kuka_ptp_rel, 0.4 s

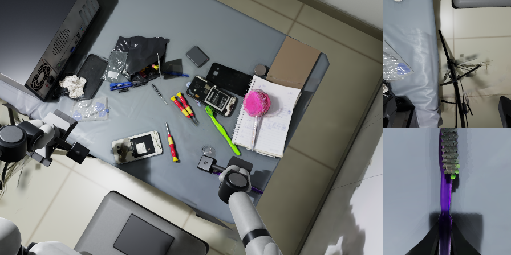R joints -54 43 -84 -90 -1 33 -46, 404 -183 14, 0 1 -100, 99 11 0, 10. L joints -68 98 -88 -142 -6 31 -55, 241 269 192, -2 -1 -100, -100 2 2, 89. Camera 220 -161 1438, 18 11 -98, 49 -87 -1

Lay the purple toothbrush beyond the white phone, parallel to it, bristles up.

R: PTP_REL {A1 -4.46, A2 1.28, A3 -2.25, A4 -3.46, A5 -2.21, A6 -2.97, A7 -2.95}
R: GRIP(0.0)
L: GRIP(89.1)
